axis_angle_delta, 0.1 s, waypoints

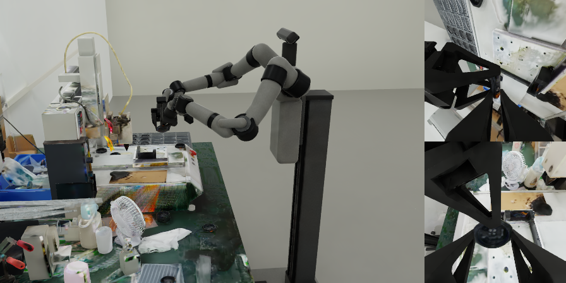R 515 -117 304, 2 82 -58, 100 -4 -1, 51. L 514 -94 323, 38 -53 -75, 0 82 -58, 11. Camera 496 1797 933, -10 -93 -34, -99 11 0

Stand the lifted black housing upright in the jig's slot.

right position: 0.0 0.0 0.0; rotation: -0.77 0.63 -0.15 0.4; gripper: 7.2
left position: 0.0 0.1 -0.1; rotation: -0.87 0.45 -0.20 0.5; gripper: 0.0
